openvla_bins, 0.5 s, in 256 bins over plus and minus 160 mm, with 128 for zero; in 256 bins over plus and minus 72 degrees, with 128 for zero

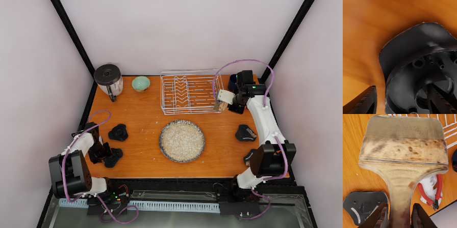R 298 -44 908, 1 14 99, 32 -94 13, 18. L -346 235 982, 4 58 81, 88 -40 24, 45. Camera 967, -2 -54 -84

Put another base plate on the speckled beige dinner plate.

128 128 128 128 128 128 0 129 127 127 128 128 128 130
